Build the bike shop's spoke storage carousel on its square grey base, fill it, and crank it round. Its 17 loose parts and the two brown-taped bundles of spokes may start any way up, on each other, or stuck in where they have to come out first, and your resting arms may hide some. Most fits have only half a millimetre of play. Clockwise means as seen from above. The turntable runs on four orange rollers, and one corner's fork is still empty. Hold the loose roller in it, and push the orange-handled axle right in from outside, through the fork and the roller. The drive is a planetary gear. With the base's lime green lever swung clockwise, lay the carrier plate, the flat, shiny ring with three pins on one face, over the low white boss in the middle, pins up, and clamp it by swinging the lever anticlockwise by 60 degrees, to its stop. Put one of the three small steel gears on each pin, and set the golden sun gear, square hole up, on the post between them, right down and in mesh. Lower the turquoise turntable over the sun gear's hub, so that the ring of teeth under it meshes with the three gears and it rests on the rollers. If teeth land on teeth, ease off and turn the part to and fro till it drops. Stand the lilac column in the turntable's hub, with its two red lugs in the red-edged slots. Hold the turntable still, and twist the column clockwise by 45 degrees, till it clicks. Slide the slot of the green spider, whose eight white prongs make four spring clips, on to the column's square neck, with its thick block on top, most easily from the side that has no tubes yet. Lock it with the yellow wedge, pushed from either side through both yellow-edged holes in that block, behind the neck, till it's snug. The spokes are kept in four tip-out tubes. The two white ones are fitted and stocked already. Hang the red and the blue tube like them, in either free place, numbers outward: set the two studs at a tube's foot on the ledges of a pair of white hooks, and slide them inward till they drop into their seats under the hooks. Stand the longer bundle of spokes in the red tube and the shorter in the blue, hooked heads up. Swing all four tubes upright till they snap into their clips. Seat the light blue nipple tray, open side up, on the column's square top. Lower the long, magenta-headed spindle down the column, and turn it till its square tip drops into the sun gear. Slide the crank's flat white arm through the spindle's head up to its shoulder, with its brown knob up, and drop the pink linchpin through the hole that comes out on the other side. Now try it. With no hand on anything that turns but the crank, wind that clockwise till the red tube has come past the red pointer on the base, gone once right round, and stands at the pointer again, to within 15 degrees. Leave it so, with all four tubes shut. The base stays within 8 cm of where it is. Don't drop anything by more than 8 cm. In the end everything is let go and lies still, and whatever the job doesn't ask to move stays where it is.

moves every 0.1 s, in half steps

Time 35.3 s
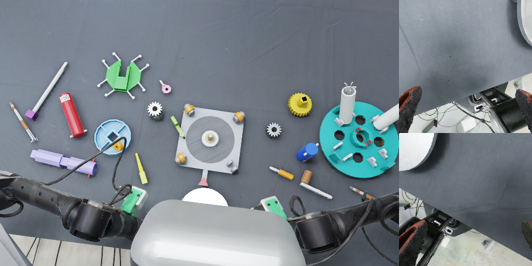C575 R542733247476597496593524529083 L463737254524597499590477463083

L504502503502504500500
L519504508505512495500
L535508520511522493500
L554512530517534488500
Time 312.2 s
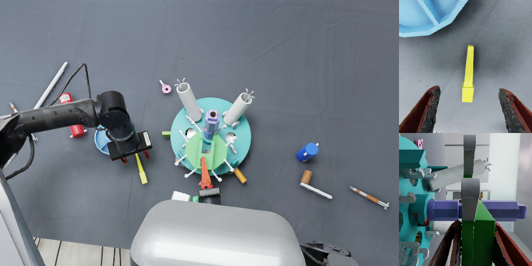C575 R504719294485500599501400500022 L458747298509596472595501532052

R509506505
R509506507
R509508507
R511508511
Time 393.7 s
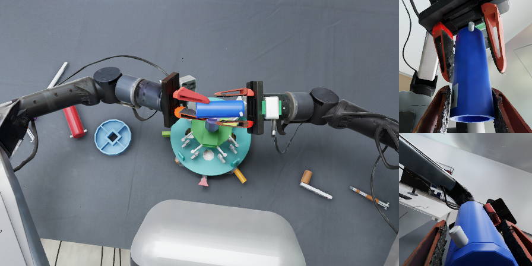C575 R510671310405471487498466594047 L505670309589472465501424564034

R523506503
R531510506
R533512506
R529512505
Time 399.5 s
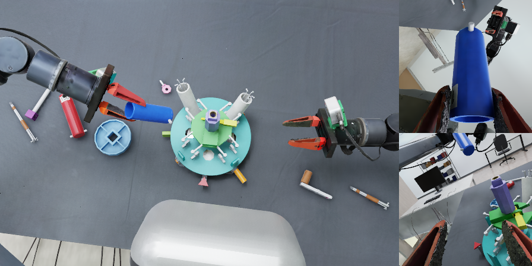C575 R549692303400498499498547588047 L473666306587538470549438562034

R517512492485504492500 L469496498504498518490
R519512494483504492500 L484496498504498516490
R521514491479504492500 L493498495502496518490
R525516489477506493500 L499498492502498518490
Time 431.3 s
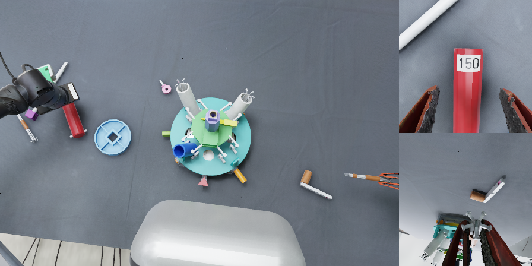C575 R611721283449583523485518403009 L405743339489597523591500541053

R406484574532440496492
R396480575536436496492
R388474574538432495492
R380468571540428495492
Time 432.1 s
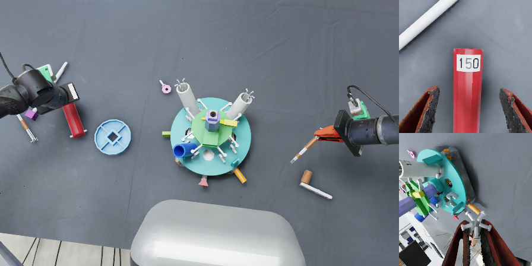C575 R568709307436576512567562459009 L405743339489597523591500541053

R354450538550420494492
R351448530552420496492
R351448520552420496492
R352448510550420494492
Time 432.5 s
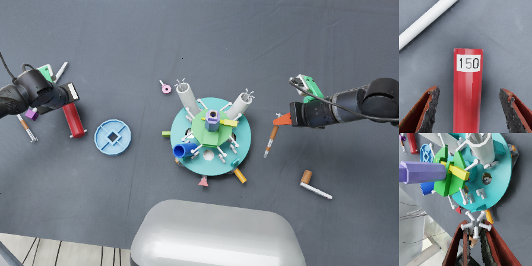C575 R543699311435576504575563522009 L405743339489597523591500541053

R355448500550422494492
R356450491550422496492
R361454481550422496492
R368458474548424496492
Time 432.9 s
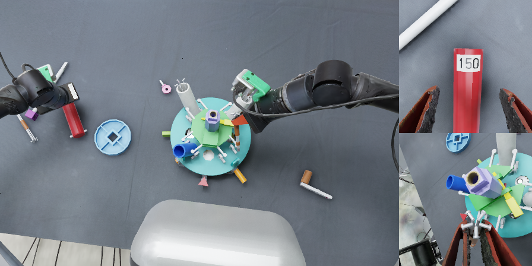C575 R518690309437578496550544575009 L405743339489597523591500541053

R375462467544428497492
R383466464542432497492
R390470459540434497492
R400474456538438497492
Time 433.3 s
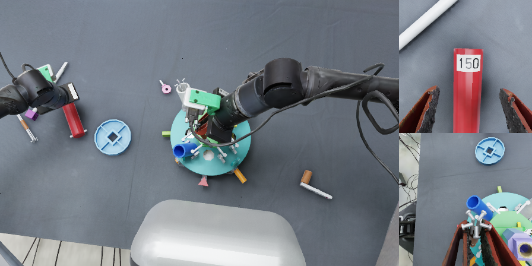C575 R500685303441580491514522597009 L405743339489597523591500541053

R408478457534442496492
R418484456532448496492
R426486457528452497492
R437490459524458497492
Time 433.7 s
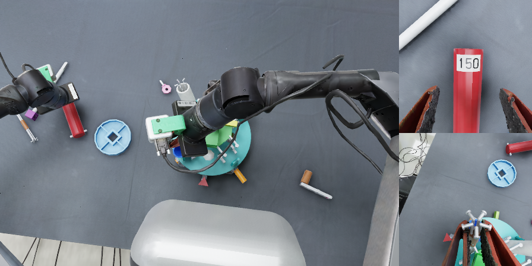C575 R485681295447584488476499597009 L405743339489597523591500541053

R447492464518464498492
R458496473516472498492
R469498480512480499492
R480498486508488499492
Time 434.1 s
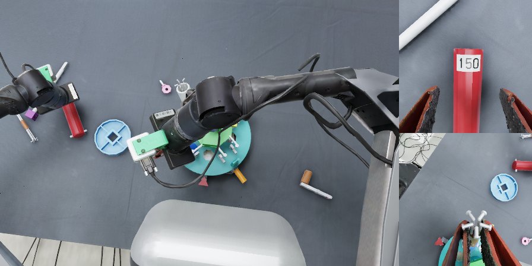C575 R478680290450585487460491591009 L405743339489597523591500541053

R489500493504494500492
R494500499
R496500500
hold
R496502498
hold
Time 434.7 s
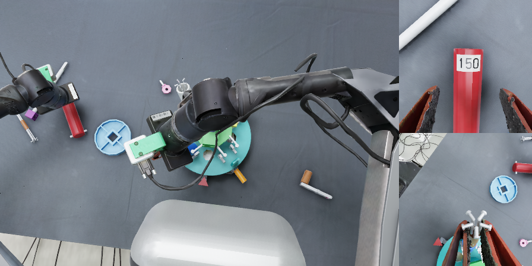C575 R478680289450586487458489590009 L405743339489597523591500541053

hold
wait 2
R500512502
R500524500
R500532498
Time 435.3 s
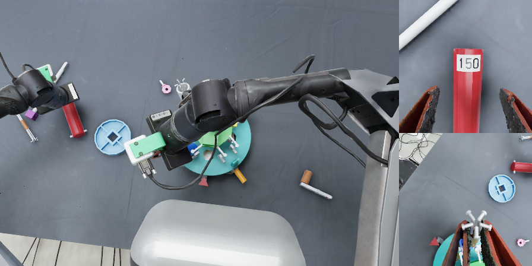C575 R477682291450586488458488590009 L405743339489597523591500541053

R500536496
R501534494
R501532494
R501528494
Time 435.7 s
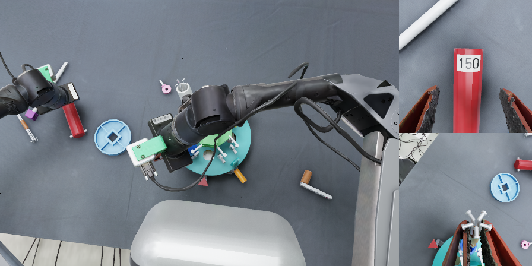C575 R477688290450586488458488590009 L405743339489597523591500541053

R500526496
R502524496
R502516496
R502514496
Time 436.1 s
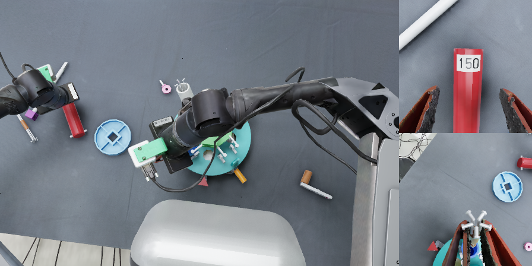C575 R477691290450586488458488590009 L405743339489597523591500541053

R502514498
R502518498
R502516498
R504514500
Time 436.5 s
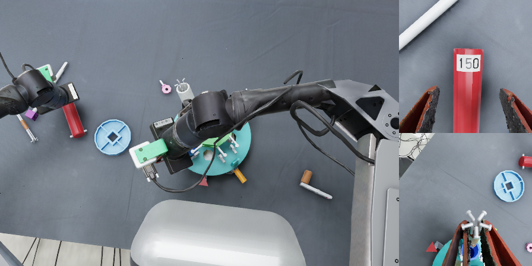C575 R477694290450586488458488590009 L405743339489597523591500541053

R504514500
R504512500
R504512500
R504510500
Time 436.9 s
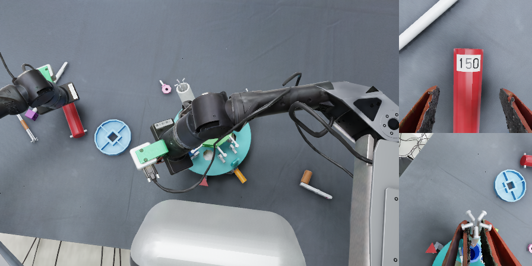C575 R477696290450586488458488590009 L405743339489597523591500541053

R502510500
R502510502
R504512502
R504510502
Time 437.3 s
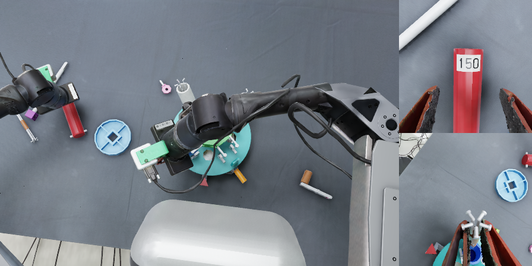C575 R477697290450586487458489590009 L405743339489597523591500541053

R504508500
R504506503
R507506505
R509506507
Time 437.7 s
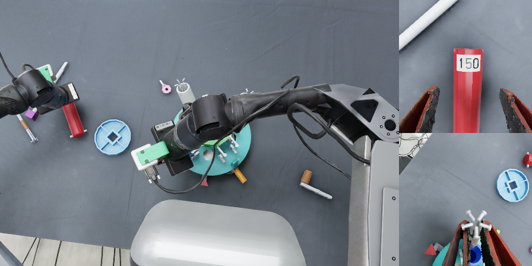C575 R478698290450586487457489590009 L405743339489597523591500541053

R509506509
R507504507
R507504505
R504502503
R504502503
R504502503
R504502503
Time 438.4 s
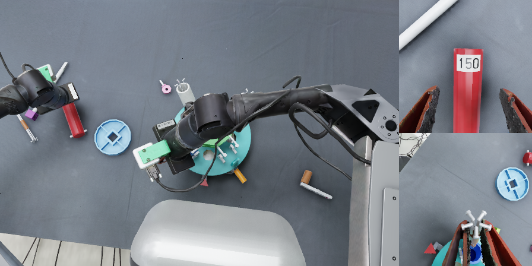C575 R478699291450586487457489590009 L405743339489597523591500541053

R502500504
R502500502
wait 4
R500502502
R502504504498500498492
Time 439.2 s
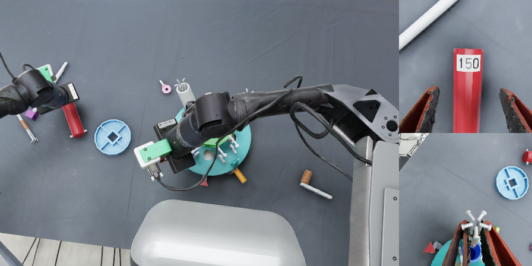C575 R479699292450586487458489590009 L405743339489597523591500541053

R505504505
R505504505498502498492
R502504502
R502504504
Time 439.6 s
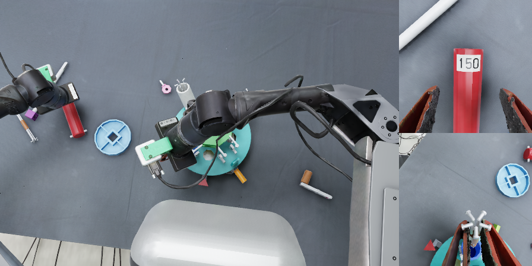C575 R479700293451586487458490590009 L405743339489597523591500541053

R503504506498502498492
R505504505
R505504505496502498492
R502504502
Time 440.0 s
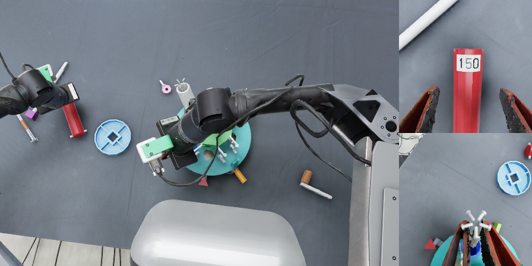C575 R480700294452586486459492591009 L405743339489597523591500541053

R502504504
R502506502
R504508502
R504508502
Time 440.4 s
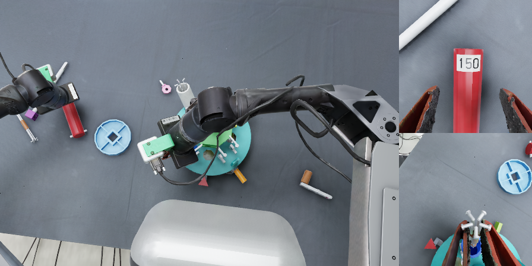C575 R481701294452586486459492591009 L405743339489597523591500541053

R502508502
R502506502
R502506504
R502508504
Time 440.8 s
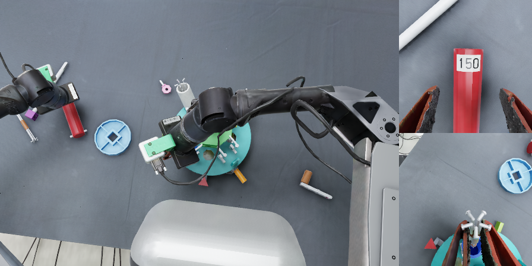C575 R481702294452586485459493591009 L405743339489597523591500541053

R502508504
R502508504
R503508506
R502506504
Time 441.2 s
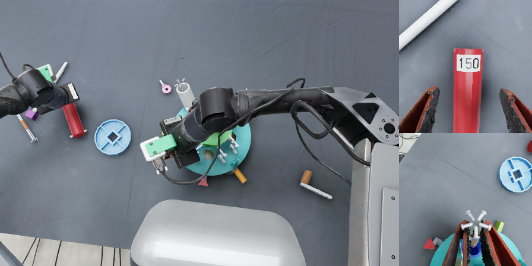C575 R481704294452586485459493591009 L405743339489597523591500541053

R502504502
hold
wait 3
R502510504
R507520507
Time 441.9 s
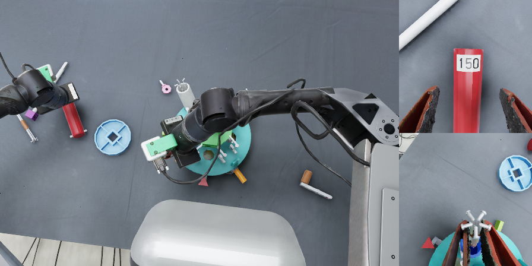C575 R482705295452586486459492591009 L405743339489597523591500541053

R509526507
R509524507
R509522505
R507518505
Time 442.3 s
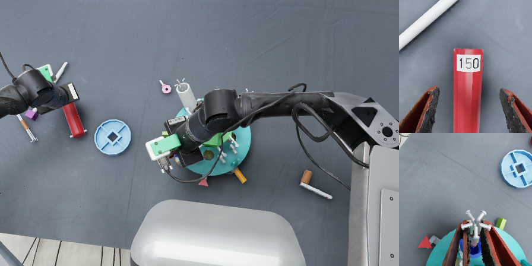C575 R483709296452586486459492591009 L405743339489597523591500541053

R507514505
R505514505
R505514505
R504514503
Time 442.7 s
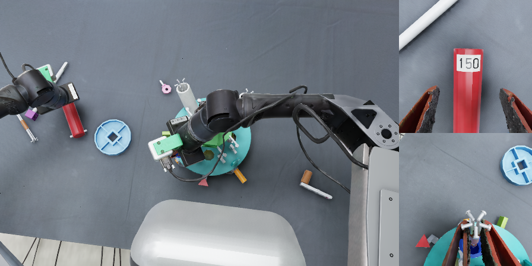C575 R484712297452586485459492591009 L405743339489597523591500541053

R504512503
R505510505
R505508505
R504508503
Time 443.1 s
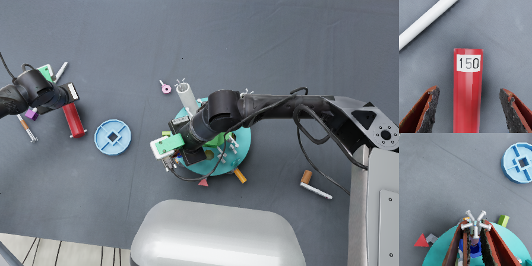C575 R485713297451586485459492591009 L405743339489597523591500541053

R504508503
R502510504
R502508504
R502508504
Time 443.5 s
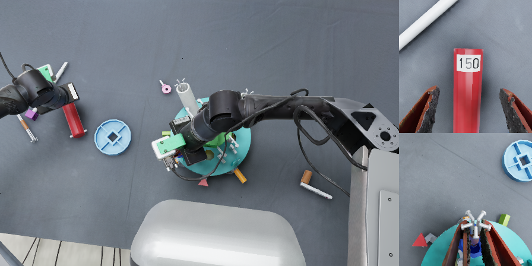C575 R485715298451586485459492591009 L405743339489597523591500541053

R504508503
R504508503
R504508503
R502508504
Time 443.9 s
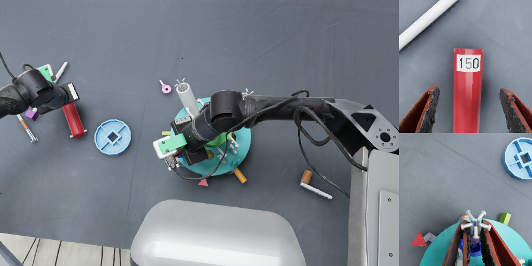C575 R486716298451586485459492591009 L405743339489597523591500541053

R502508504
R502506502
hold
hold
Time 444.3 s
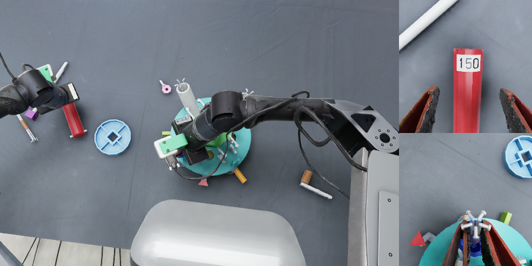C575 R486717298451586485459492591009 L405743339489597523591500541053

hold
hold
R500500500500500500528
R500500500500500500528
R500500500500500500521
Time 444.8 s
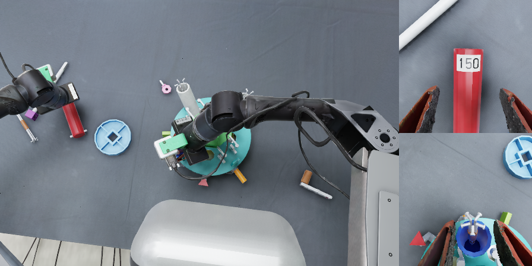C575 R486717299451586485459492591032 L405743339489597523591500541053

hold
hold
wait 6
L498510502
L498518502
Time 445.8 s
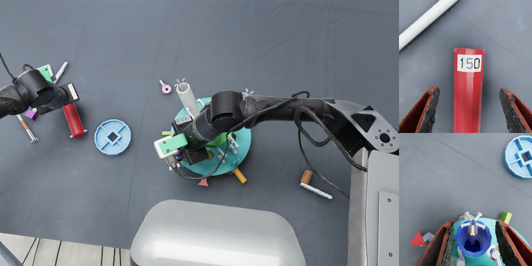C575 R486717299451586485459492591035 L405743339489597523591500541053

L496522502
L500520504
L501518506
L501518506
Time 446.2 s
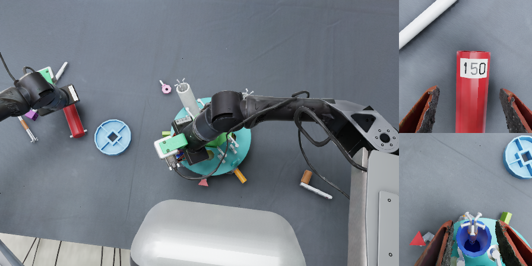C575 R486717299451586485459492591035 L404747340489597523591501541053

L500516504
L500514504
L500512504
L500508504
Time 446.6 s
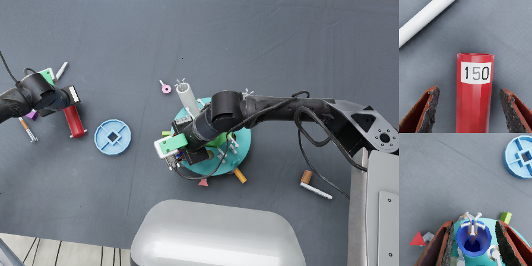C575 R486717299451586485459492591035 L404749340489597523591501541053

L502508504
L503510506
L503512506
L503512506
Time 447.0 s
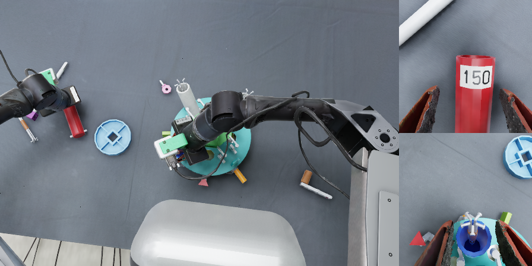C575 R486717299451586485459492591035 L404751340489597523591501541053

L502510504
L500510504
L500512504
L501512506
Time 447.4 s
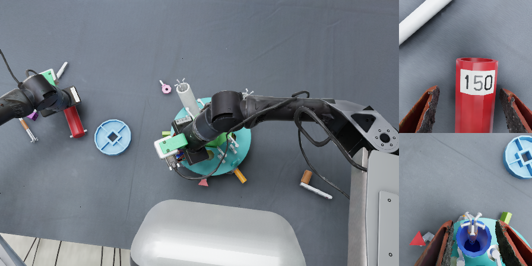C575 R486717299451586485459492591035 L403753341489597523591501541053

L502512504
L502508504
L502506504
L502502504
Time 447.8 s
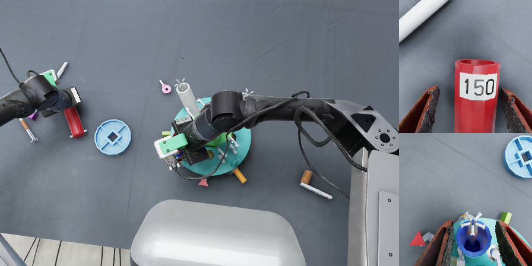C575 R486717299451586485459492591035 L403754341489597523591501541053

L502502502
L502500502
L502500502
L502500502
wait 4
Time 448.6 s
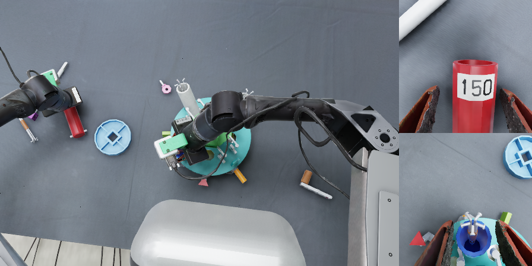C575 R486717299451586485459492591035 L403754341489597523591501541053

L500500500500500498467
L500500502500500498467
L498500500500500500479
L498500500500500500487
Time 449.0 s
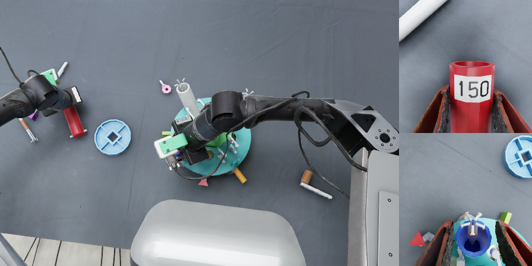C575 R486717299451586485459492591035 L404754342490597523592500540034

L500500498500500500487
L500500498500500500487
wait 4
R515464504496504502516 L500478500
R531430510492510503516 L500456500
R532414516489520507509 L524438495506510499490
